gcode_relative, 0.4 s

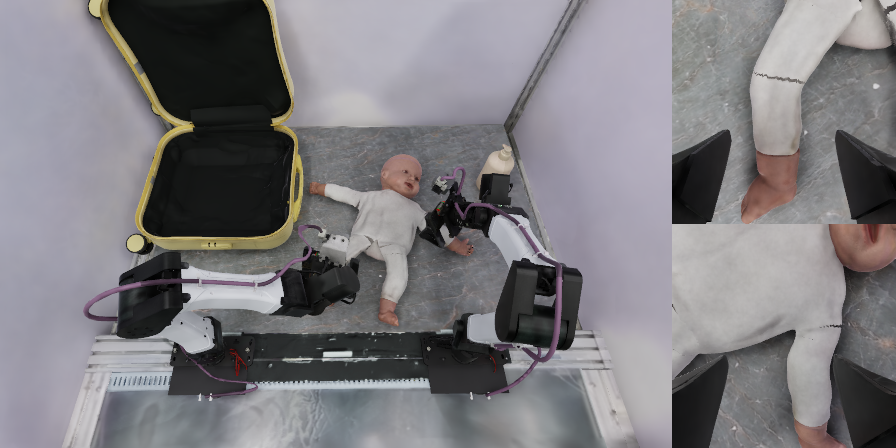R 308 -250 102, 48 64 -60, 78 -62 -4, 87. L 178 7 80, 77 -26 -59, -30 -95 3, 82. Camera -181 -8 937, 50 1 -86, 0 -100 -1

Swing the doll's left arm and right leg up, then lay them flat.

T1 G91 G1 X-13.3 Y-33.0 Z-36.8 A0.3 B-1.0 C-2.4 S87.4
T2 G91 G1 X-0.3 Y1.6 Z-16.5 A0.2 B0.1 C0.3 S81.8
